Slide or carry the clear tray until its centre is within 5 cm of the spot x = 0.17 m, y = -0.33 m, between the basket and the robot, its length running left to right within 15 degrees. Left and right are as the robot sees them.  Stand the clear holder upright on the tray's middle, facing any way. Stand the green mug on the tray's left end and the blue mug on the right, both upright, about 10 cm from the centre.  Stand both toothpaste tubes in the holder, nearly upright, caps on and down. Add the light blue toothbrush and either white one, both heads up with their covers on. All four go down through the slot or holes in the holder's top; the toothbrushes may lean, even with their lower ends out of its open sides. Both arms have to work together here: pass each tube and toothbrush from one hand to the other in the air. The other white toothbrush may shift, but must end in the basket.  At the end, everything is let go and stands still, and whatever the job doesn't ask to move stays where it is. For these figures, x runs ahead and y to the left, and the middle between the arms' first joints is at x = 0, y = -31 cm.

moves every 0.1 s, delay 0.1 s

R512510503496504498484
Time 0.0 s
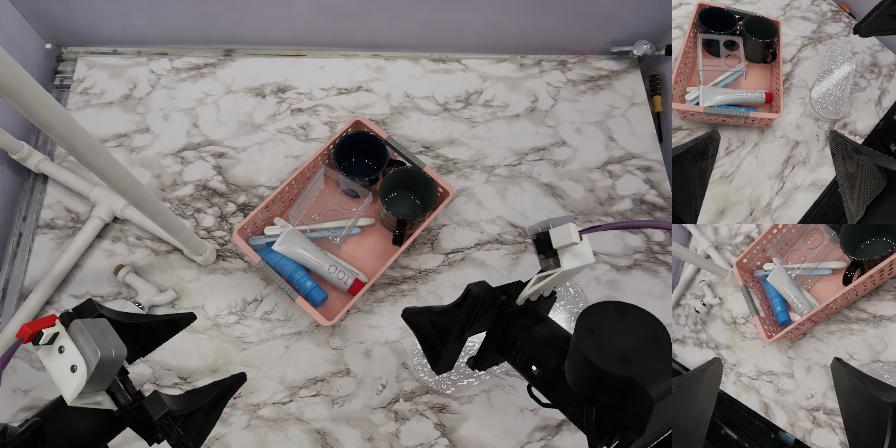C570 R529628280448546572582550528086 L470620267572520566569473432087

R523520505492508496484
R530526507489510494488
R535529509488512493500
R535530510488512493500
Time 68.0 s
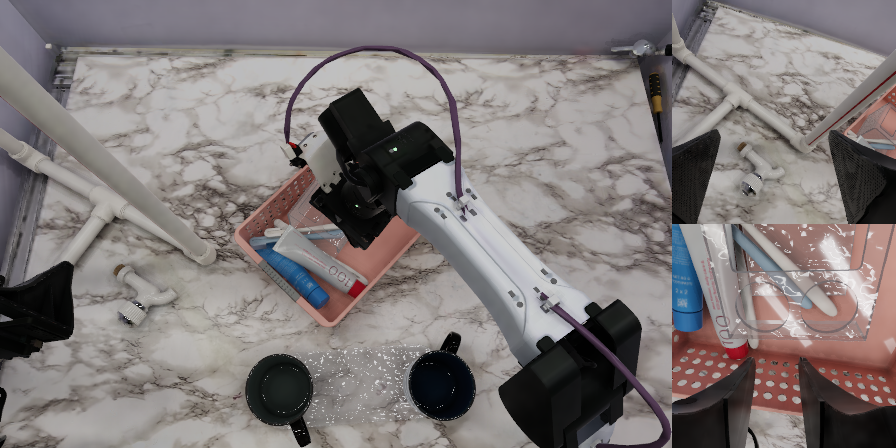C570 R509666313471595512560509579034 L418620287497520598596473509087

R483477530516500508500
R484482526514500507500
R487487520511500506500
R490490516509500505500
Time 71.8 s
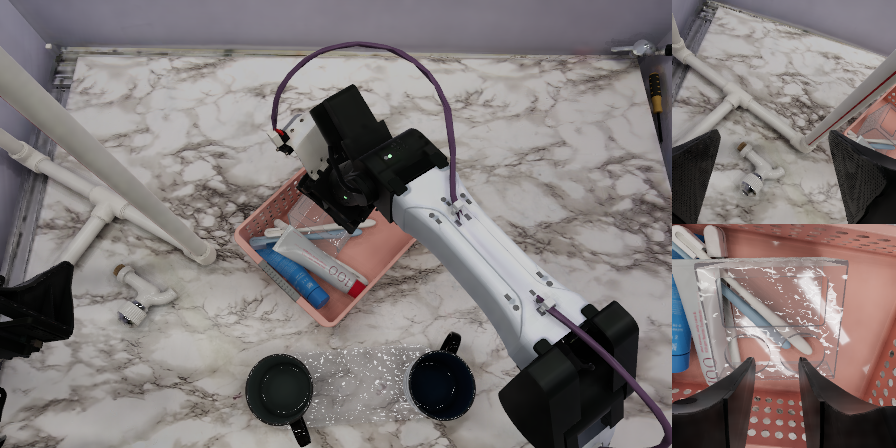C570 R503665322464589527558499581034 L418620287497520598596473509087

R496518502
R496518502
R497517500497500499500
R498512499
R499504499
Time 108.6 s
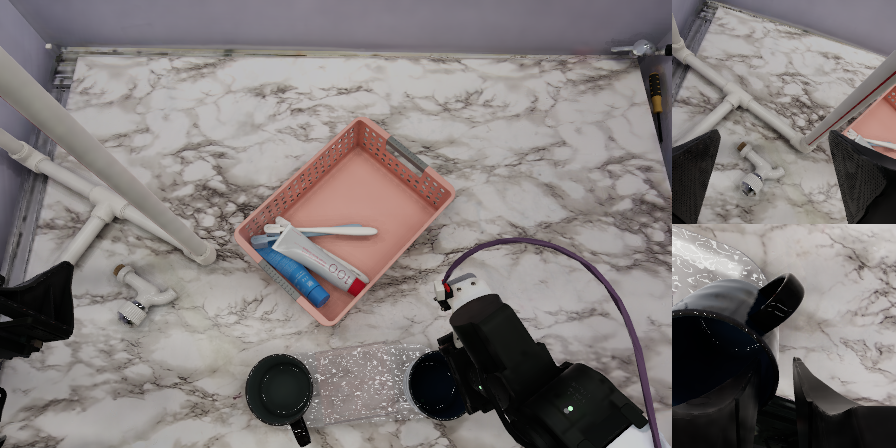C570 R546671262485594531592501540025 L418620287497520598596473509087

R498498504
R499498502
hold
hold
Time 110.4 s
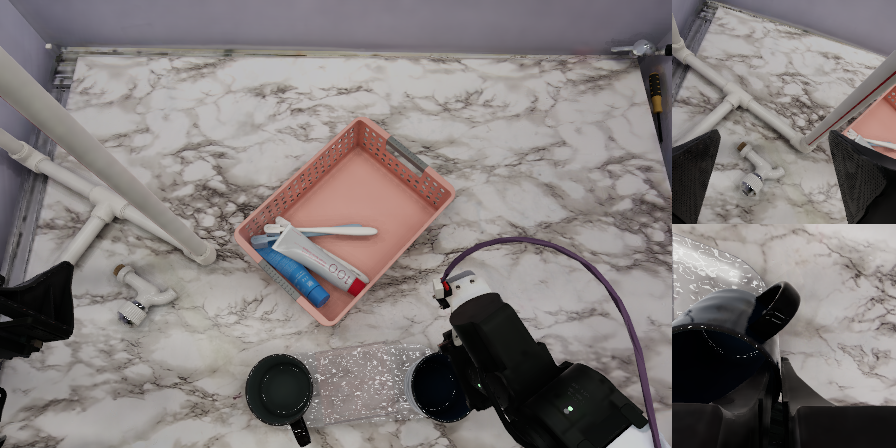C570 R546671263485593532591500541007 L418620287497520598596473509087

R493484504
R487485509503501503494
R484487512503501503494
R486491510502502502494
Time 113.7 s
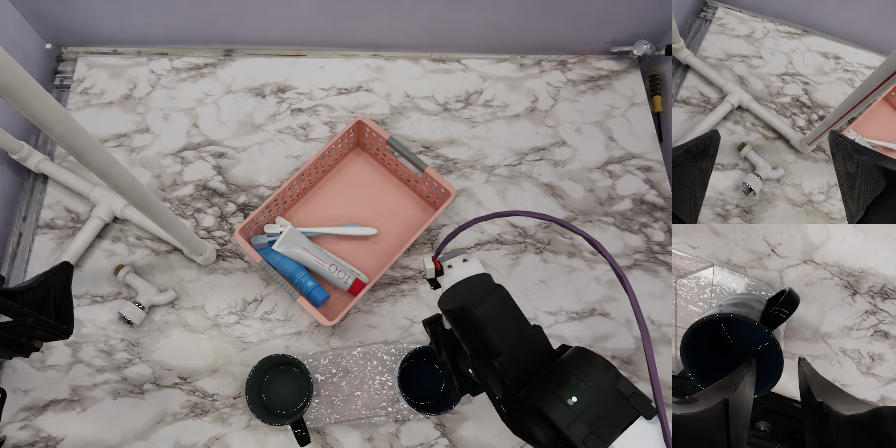C570 R539660268482592536591502541033 L418620287497520598596473509087

R479494517498489496500
R475495521499488496500
R470495525500487497500
R477495519501489497500
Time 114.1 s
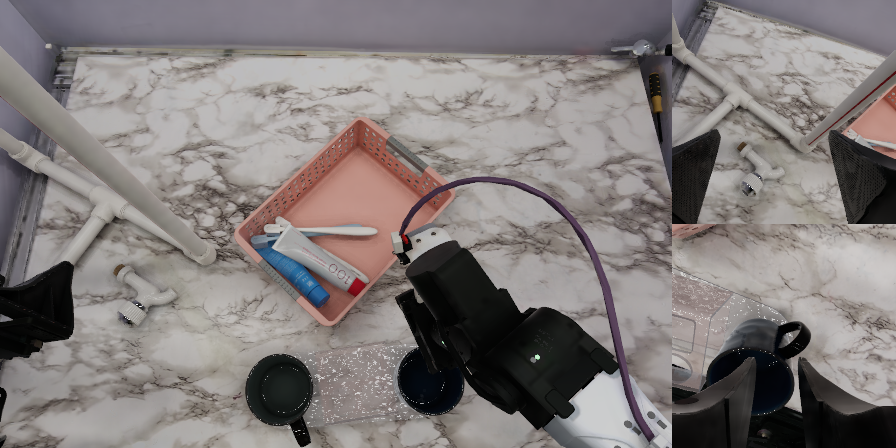C570 R532658276482592534589500547033 L418620287497520598596473509087

R476495520501489498500
R474493522502488498500
R467492528502487499500
R475495520501489498500
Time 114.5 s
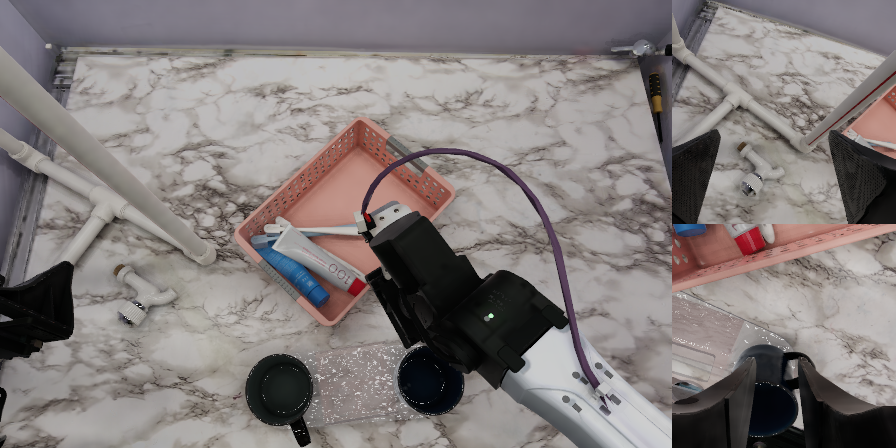C570 R524658284481592534585498553033 L418620287497520598596473509087

R476499519501489498500
R474501520501487499500
R469502525502486499500
R467512524502484499500
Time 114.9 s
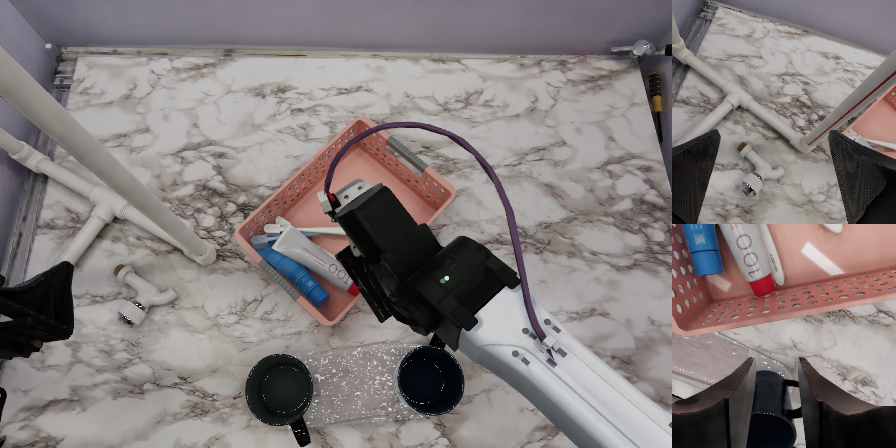C570 R516658292479592534580496560033 L418620287497520598596473509087

R469519520502483499500
R473521516502483499500
R478521512502484500500
R482517509503486500500
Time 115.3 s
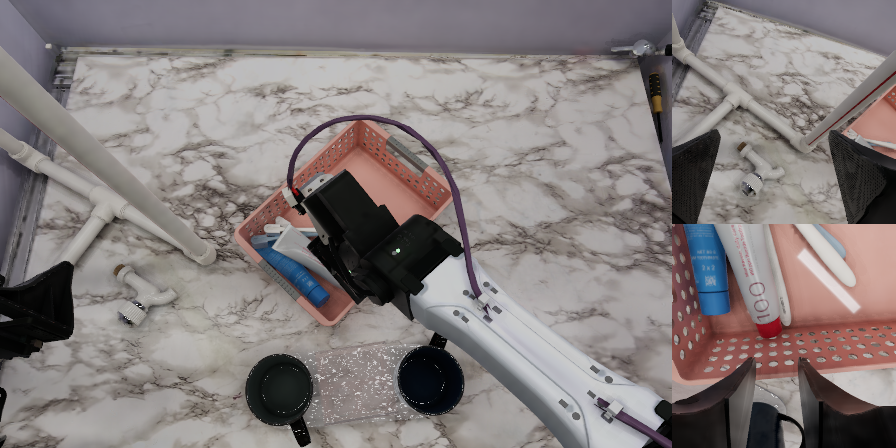C570 R508666298478592532572494569033 L418620287497520598596473509087

R485513506503488501500
R488513504502489501500
R491515501500490500500
R494517499499491499500
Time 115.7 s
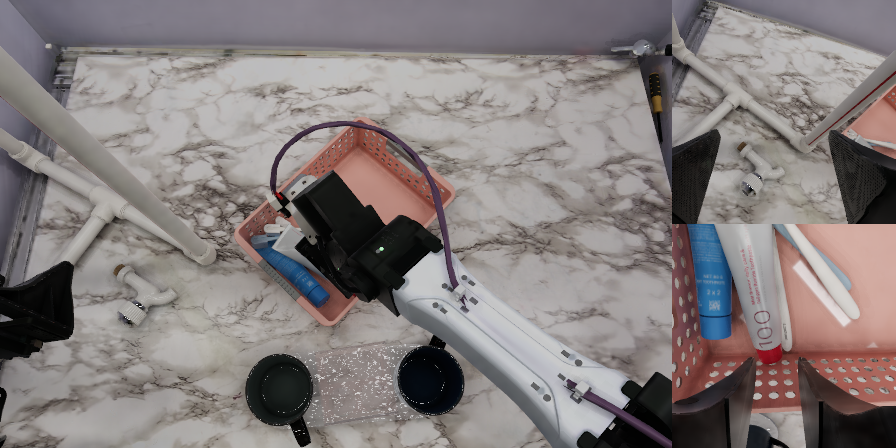C570 R504669301474590534567492574033 L418620287497520598596473509087

R497518497498492498500
R498517496498492498500
R497516495498492498500
R497516495498493498500
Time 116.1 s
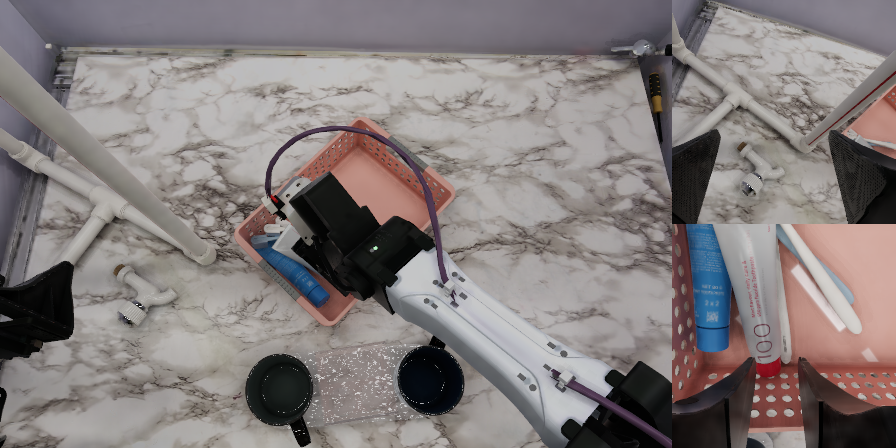C570 R503672302473590534564491576033 L418620287497520598596473509087

R498514494498493498500
R499512494497494498500
R501510494497495498500
R501508494497496498500
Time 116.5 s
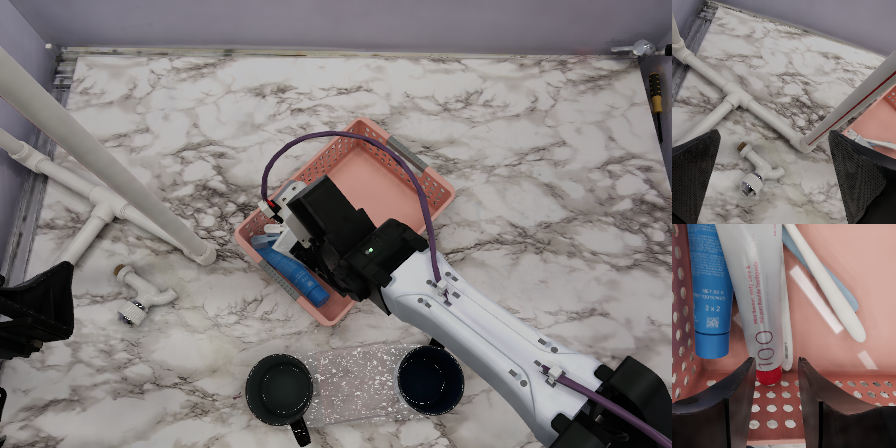C570 R502674302472590533562490578033 L418620287497520598596473509087

R501507494497496498500
R501507495498496499500
R501506495498496499500
R501505495498497499500
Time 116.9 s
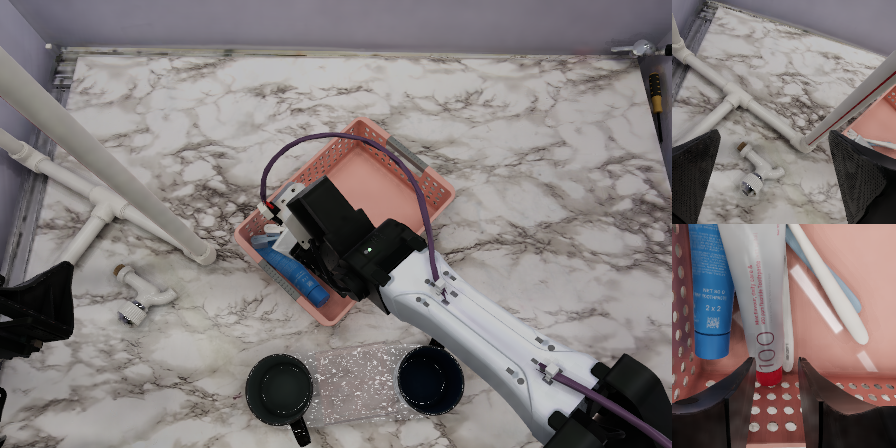C570 R502674302472590532561491579033 L418620287497520598596473509087

R501503497
R501502498
R501501498
R501501498
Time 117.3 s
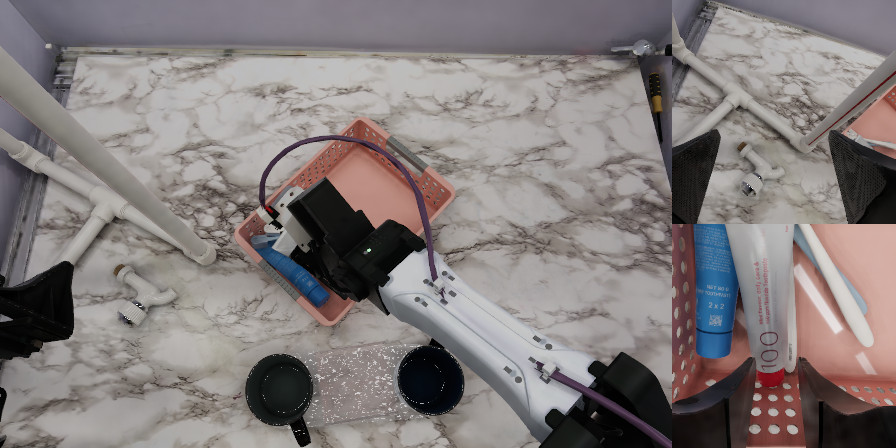C570 R502675301471591531559491580033 L418620287497520598596473509087

R502501499
R502501499
R502500499
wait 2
R499504499499500500517
R496508500499500502517
R496513500499500502512
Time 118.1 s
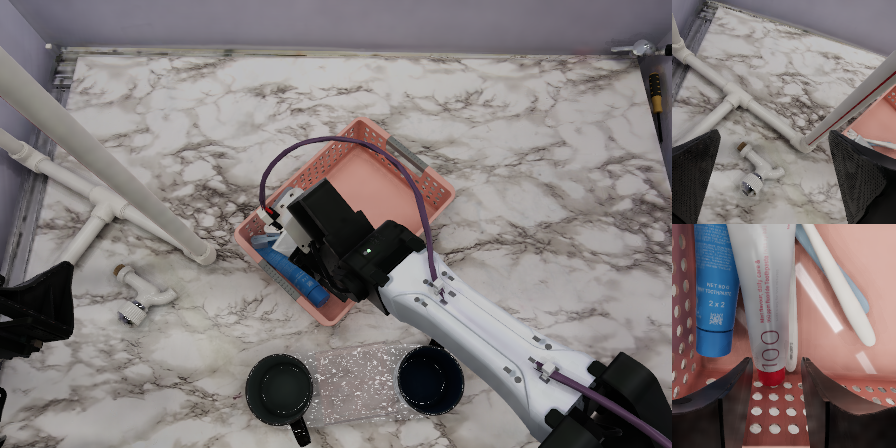C570 R502676301472591530559492581044 L418620287497520598596473509087

R496514501
R495512504
R494508506502501502500
R493506507502501503500
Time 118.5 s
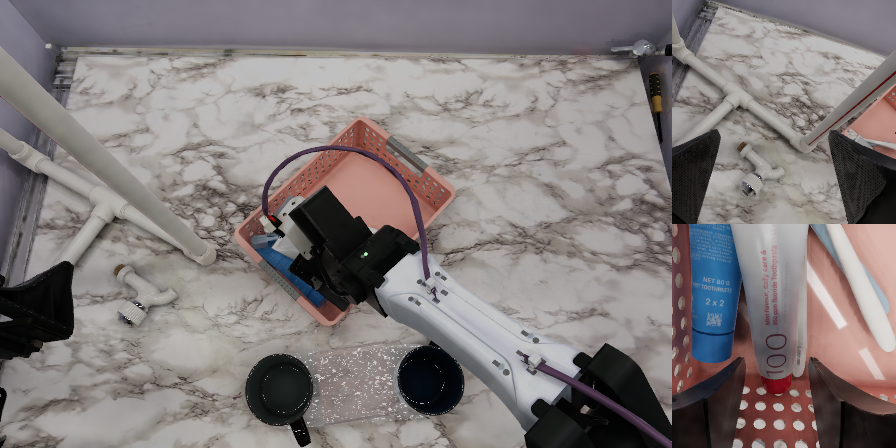C570 R503681299473592527558493581050 L418620287497520598596473509087

R494506507502501502500
R495507507
R495505506
R496502506502501502500
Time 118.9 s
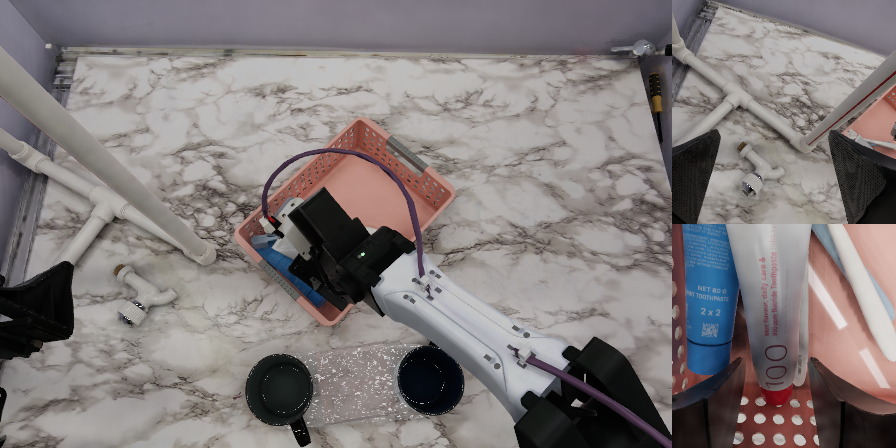C570 R502683300473592527558494581050 L418620287497520598596473509087

R496499506502501502500
R496498506502501503500
R496498506502501503500
R496498506502501503500
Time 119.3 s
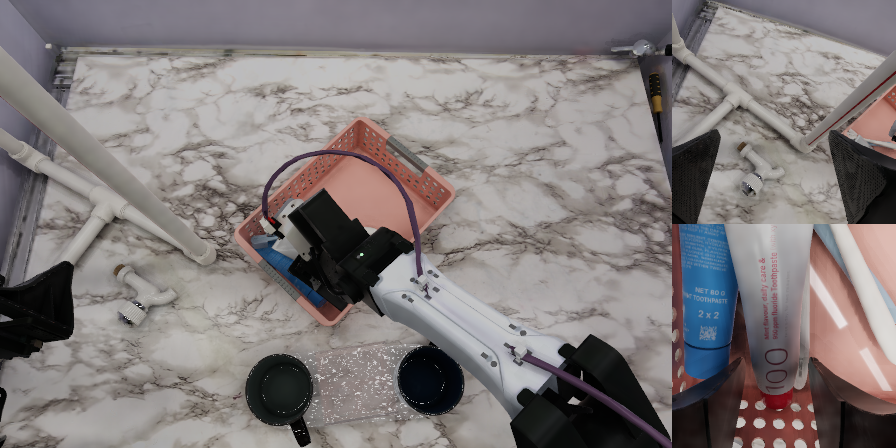C570 R502684300473592527558494581050 L418620287497520598596473509087

R496498505502501502500
R497498503
R498499501
hold
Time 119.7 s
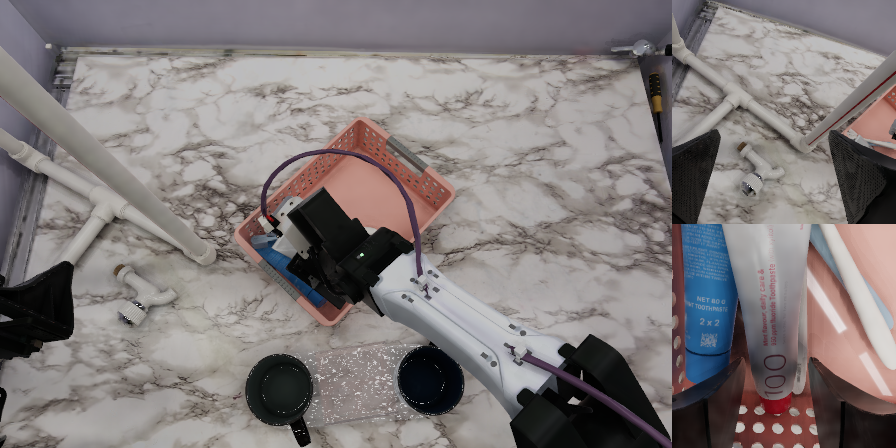C570 R501683301471592528558493581050 L418620287497520598596473509087

hold
hold
hold
R501500500500500500460 L508500499497503499468
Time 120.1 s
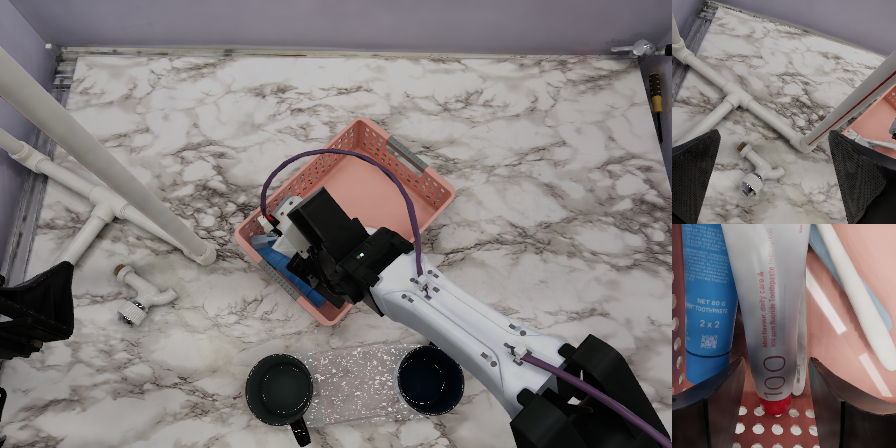C570 R501683301471591529558493581050 L418620287497520598596473509087

R501500500500500500460 L516500498495506498468
R500500499500500500462 L523498499494508498477
R500500499500500500473 L526494499494509497500
R501500499500500499474 L527493500494510497500
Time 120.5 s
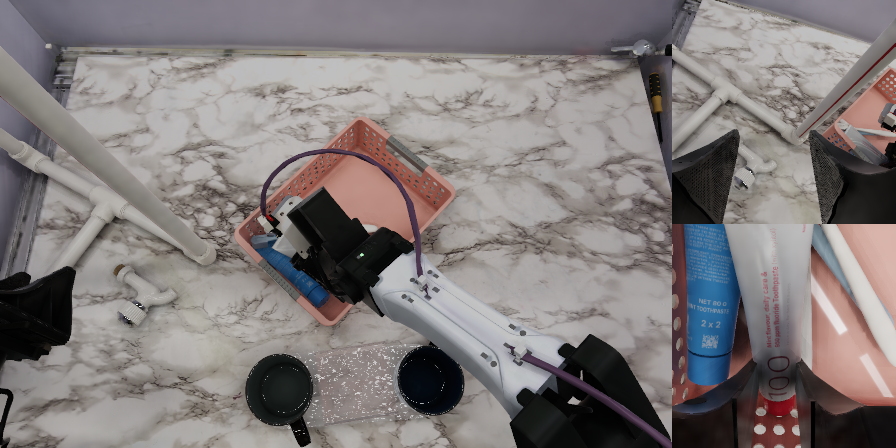C570 R501683301471591528558494581027 L423620286504523597596472503055

R502500498500501499474 L528493500494510496500
R501497498499501498474 L531494502493511496500
R500495498 L535494502493512496500
R496481501500501499490 L538494503493513496500
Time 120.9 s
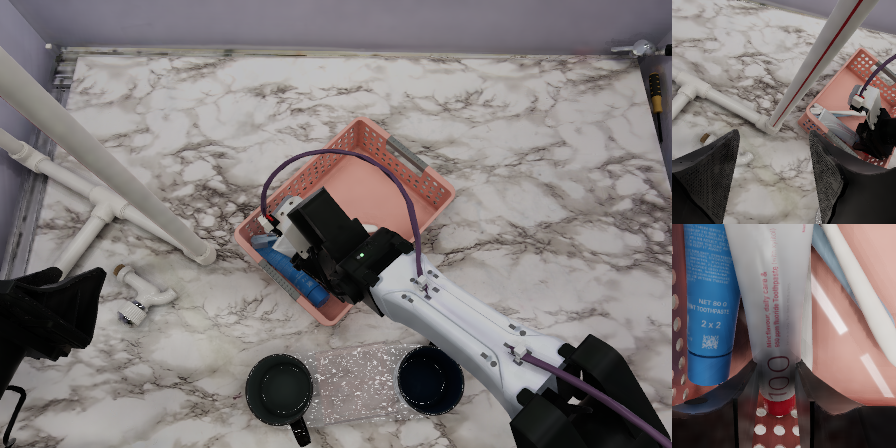C570 R501683301471591528559494581027 L433618286518527595595470491055

R492469504501500501490 L539495503493514496500
R488458509506502507490 L540495504492515495500
R485452513512503514490 L542494505492515495500
R489450510516505519490 L545494505492517495500
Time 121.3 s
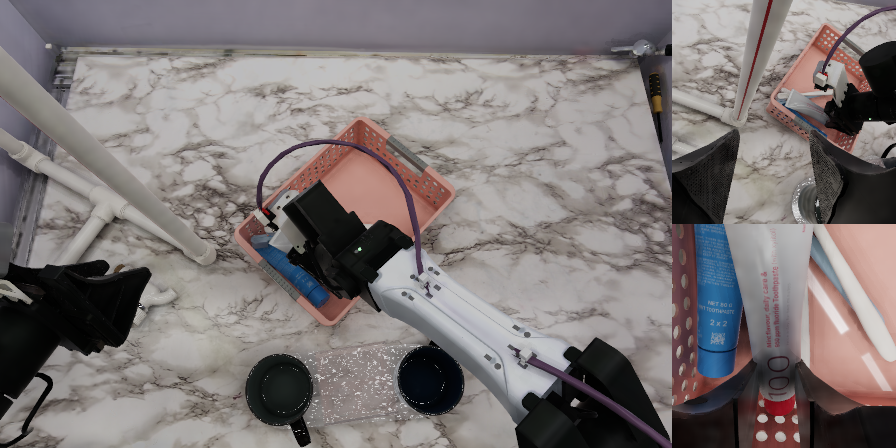C570 R500680302470591528559494580026 L446617287534533588591466478055

R491443510520506523490 L548495504493519494500
R490445512519505521490 L535495501495514495500
R488445515520505522490 L535493500495515495500
R489449515520505522490 L540490501495516494500
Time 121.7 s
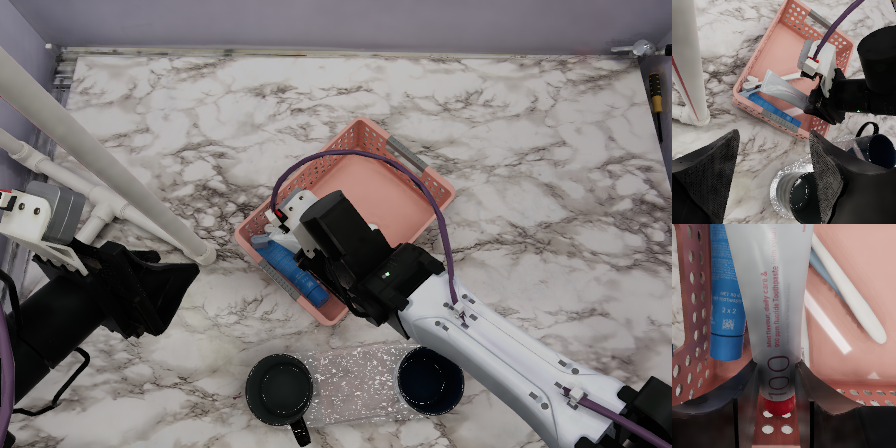C570 R500672301461583539564494577026 L458619290548540578586461467055

R494457511517505518490 L538487500497516494500
R497452510517505519490 L542490500496518494500
R496445511520506521490 L543492501495519494500
R498448510519505520490 L539488501496517493500
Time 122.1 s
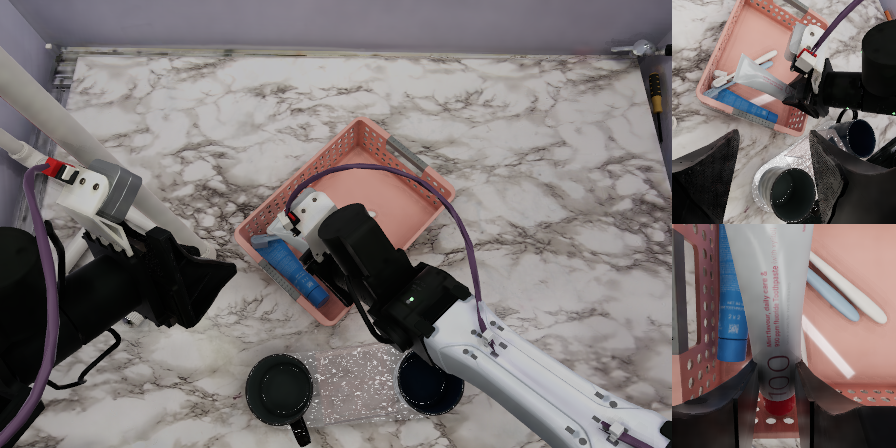C570 R500668300453574549567494574026 L469619290559544567580456458055

R503446505519506521490 L544487502496518493500
R507444503519506521490 L545489503495518493500
R509450501517506519490 L541487503496517494500
R515449497517506519490 L542490505496516494500
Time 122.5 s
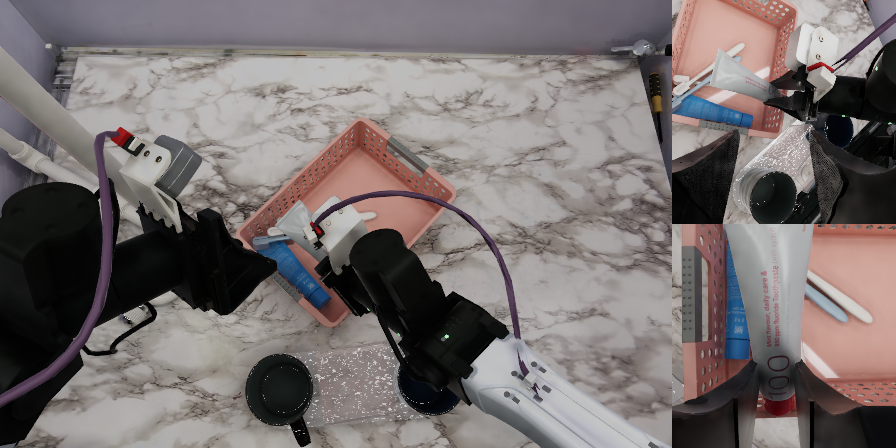C570 R503661298446561558570494571026 L481619292570546554571451450055

R520450494517506519490 L540492505496515494500
R521455494516506517490 L536490504498514494500
R524452492516506517490 L535492504499512494500
R524450492517507518490 L532494505499509495500
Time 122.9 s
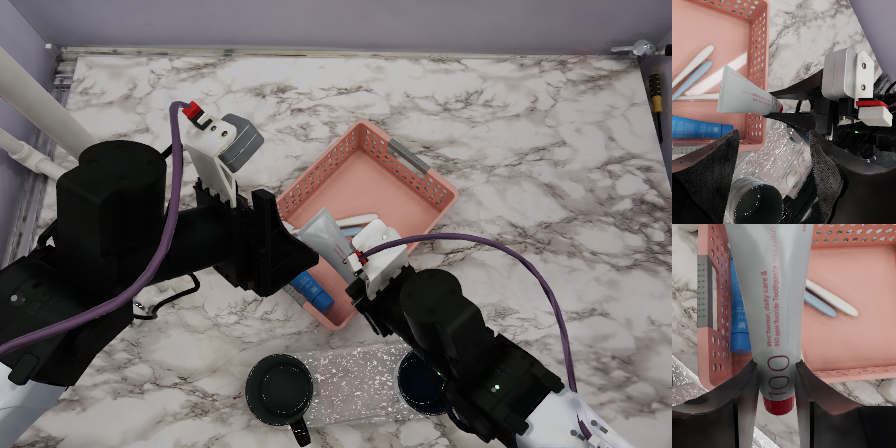C570 R509654292442549566573496568026 L492621295577548542563446444055

R526450491517507518490 L531493506500508495500
R518455497515506516490 L532495508501506495500
R509461504512504512490 L529498509501504496500
R502471508509503509490 L526498508502503496500
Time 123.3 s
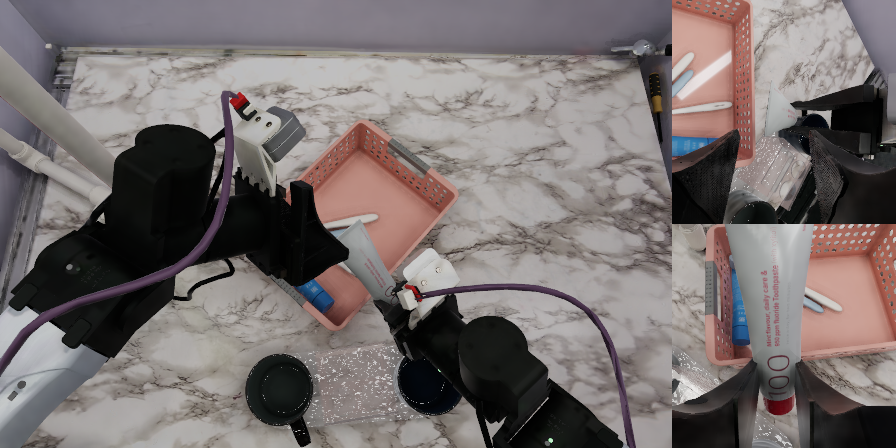C570 R516647287440536572576497565026 L500623296580547536559444442055

R500479508507503506490 L519494507502501496500
R500480507507502506490 L515493508503500497500
R500479507507502506490 L513492508503500497500
R500479507507502506490 L513493508503500498500
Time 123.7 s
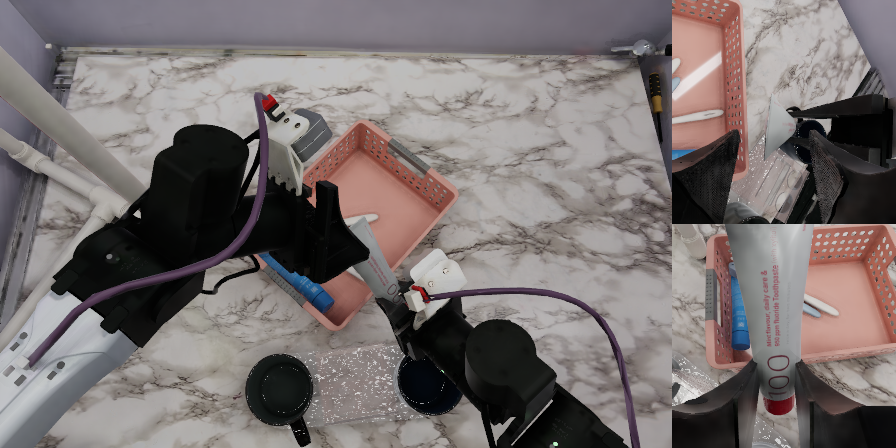C570 R517646287440534573577497564026 L506625297582547534557442441055

R500479507506502505490 L513496507
R500483505505502504490 L512496507
R500487503503501503490 L511495507
R500492502 L511494507
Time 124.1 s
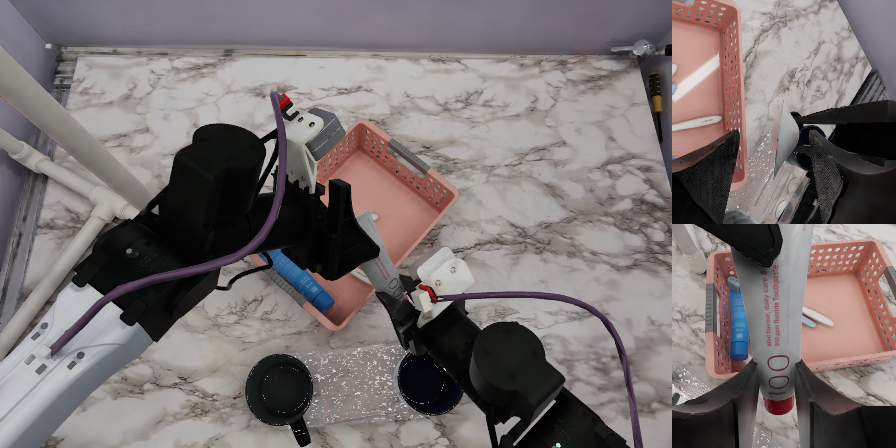C570 R517643288440528575578497563026 L509627298582547533557443441055

R499496501 L509493506502500498500
R499498501 L507492505
R499498500 L505491504
R499498500 L504491503502500498500
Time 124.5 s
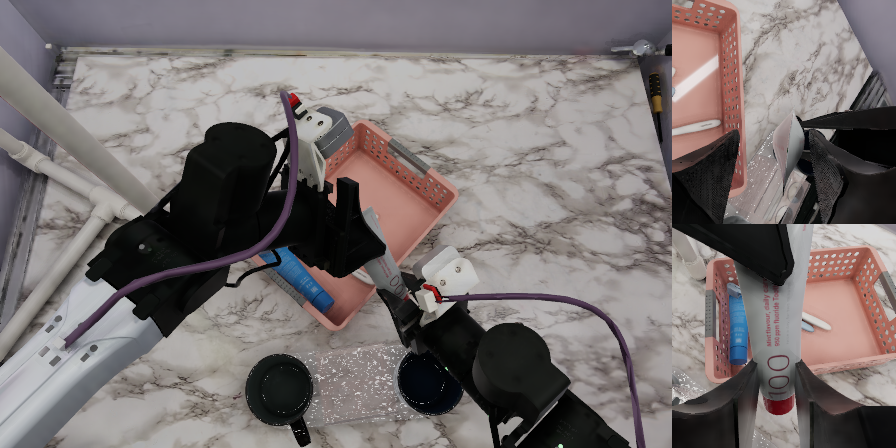C570 R517642289441527576578497562026 L510628299582547533557443441055

R499498500 L504491503502500498500
R499498500 L504492503
R499498500 L503495502
R499498500
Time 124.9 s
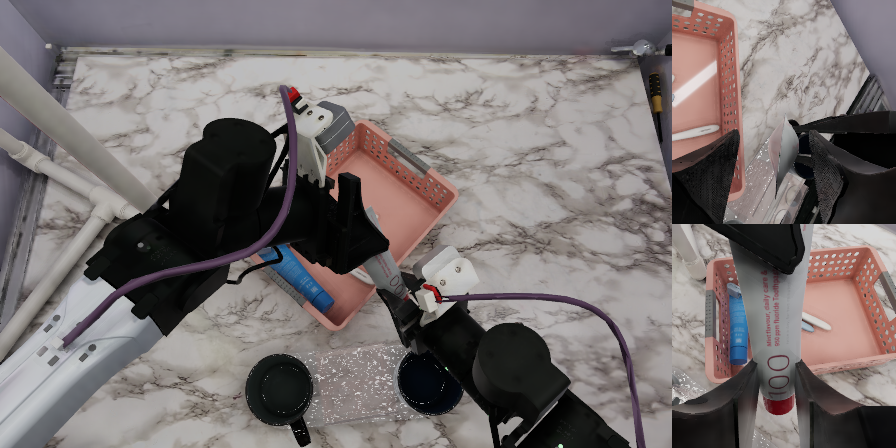C570 R517642289441527576578497562026 L511625300583545534556443440055

hold
hold
R500503499
R500503499
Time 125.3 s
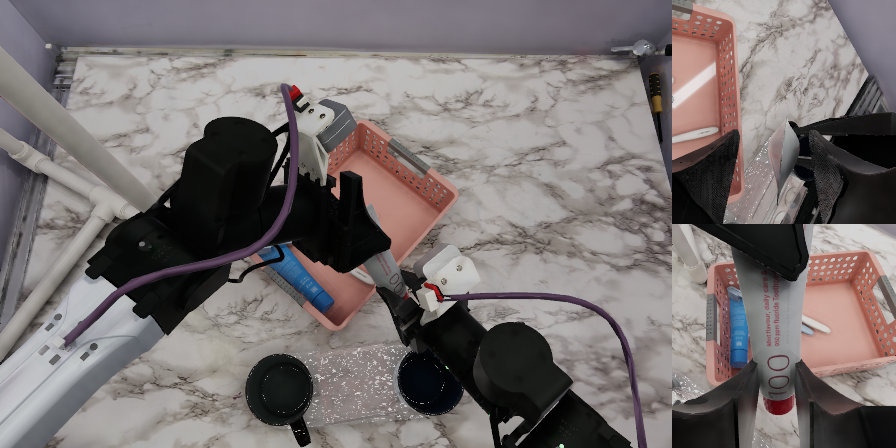C570 R517641289441526576578497562026 L512625300583545534556443440055

R500503499
R500503499
R500502499
hold
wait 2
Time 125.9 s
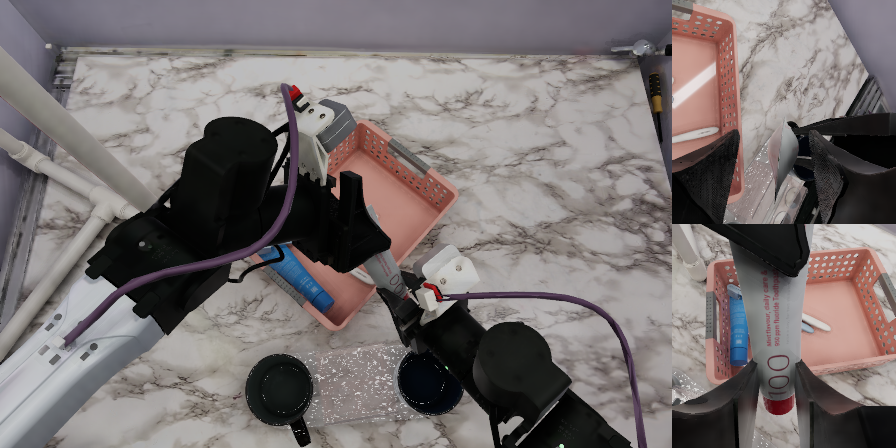C570 R517641289441527576578497562026 L512625300583545534556443440055

hold
hold
L498497499498499498460
L497493499497499496460
L497494499497499497460
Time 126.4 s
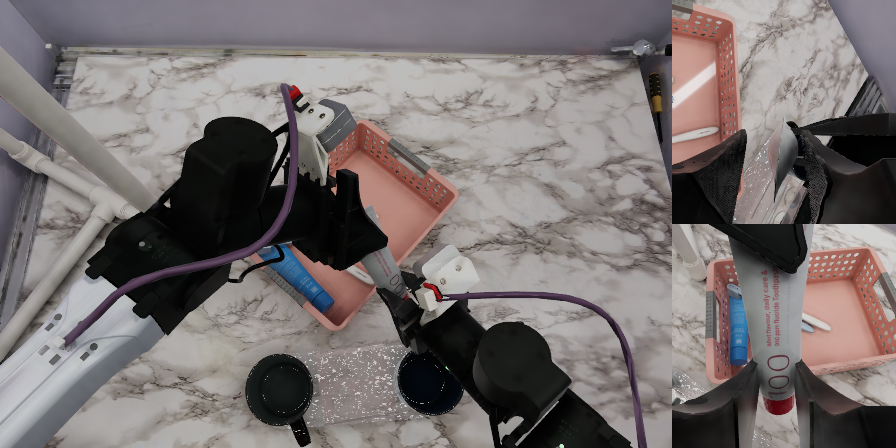C570 R517641289441527576578497562026 L512625300583544533555442440031

L497495500499499498482
L497495500499499498484
L496495500499499498485
L497495500499499498485
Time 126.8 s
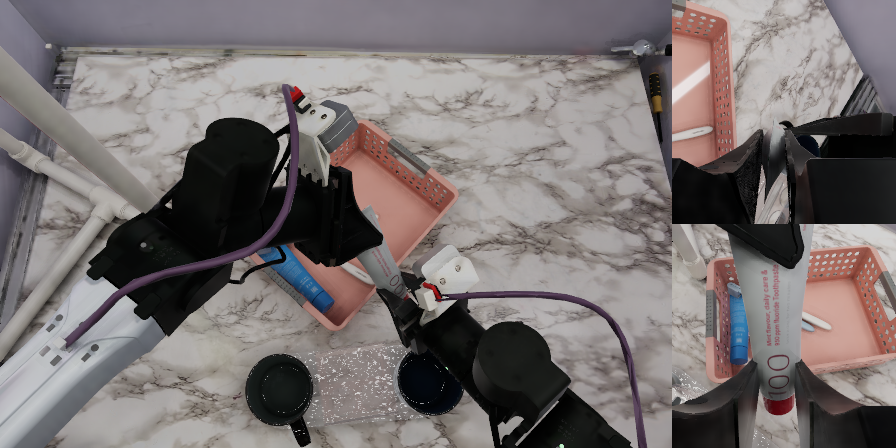C570 R517641289441527576578497562026 L512625299583544533555441441016

L497495500499499498485
L497495500
L497496500
L497496500
L497496500
L498496500
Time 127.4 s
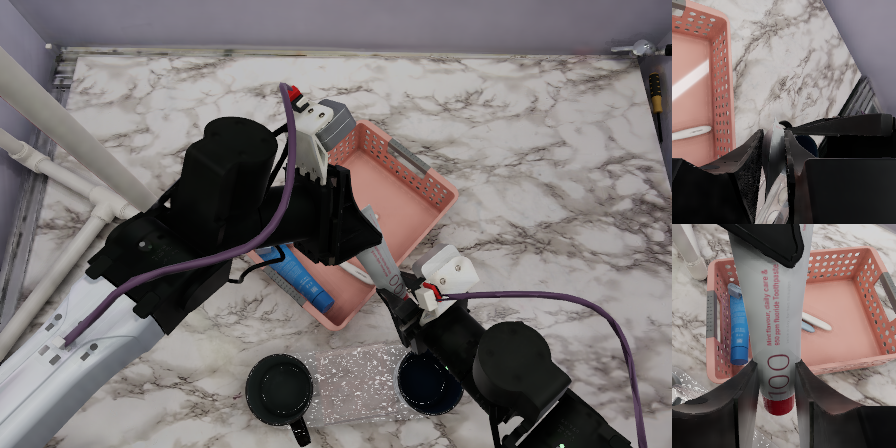C570 R517641289440527576578497562026 L512625299584544533555439442016

L498497500
L499497500
L499497499
L499497499
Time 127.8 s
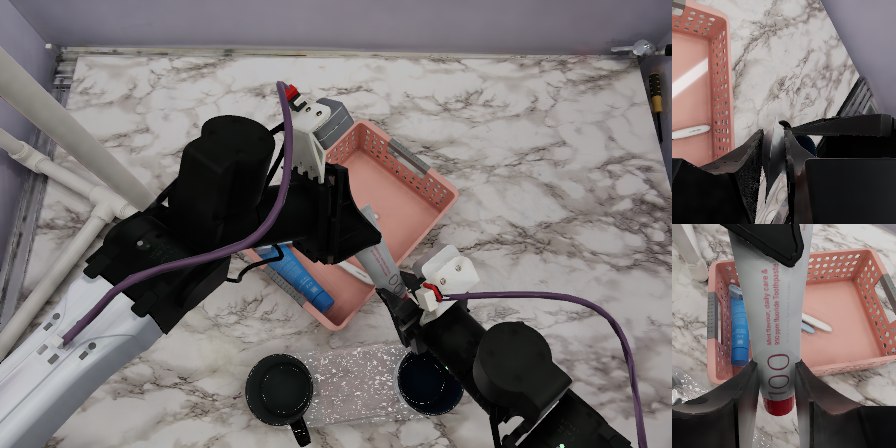C570 R517641289440527576578498563026 L512624299584544533554439443016

R501502500 L499498499
R501503500
R501504500
R501504500
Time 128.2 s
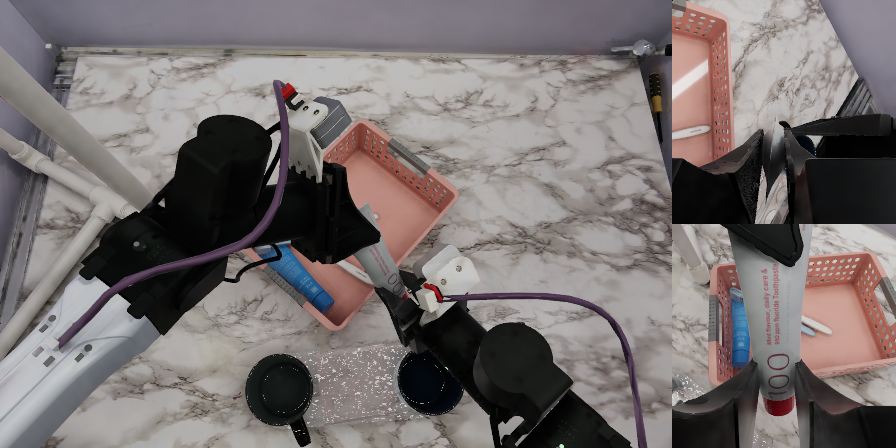C570 R516640289440525576578498563026 L511623299584543533554439443016

R502504500
R502504500
R502506499499501498516
R502507499498501498516
R507509492497500497515
R512510485495499496500 L501502500
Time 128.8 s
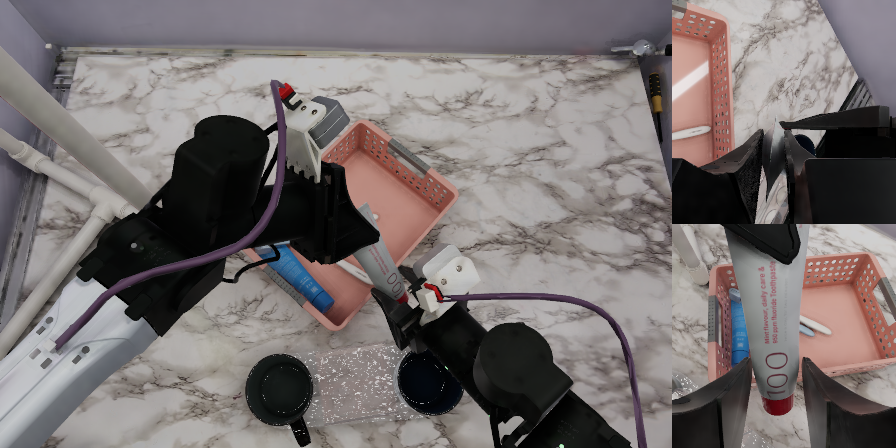C570 R516640289440525576578497562040 L511623299584543533554439442016

R517510474492497496500 L501504501
R520510467488495495500 L501504502501500502490
R516514472481493495500 L500506498504501504490
R509517479474491494500 L500508495507501507490
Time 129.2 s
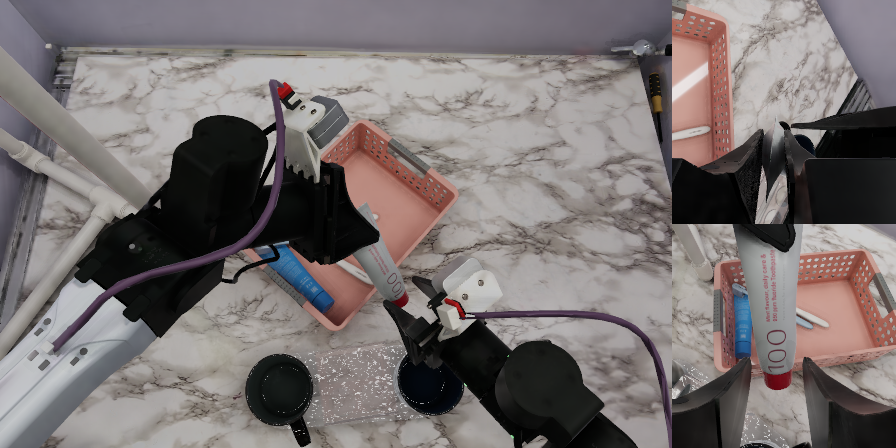C570 R521637284440527575578498563041 L511623299584543534554439442016

R503514488470490494500 L500510484512503511490
R499510491469489495500 L500510474517504514490
R499510491469489496500 L503508462520506516490
R499511491469489496500 L502508459521506518490
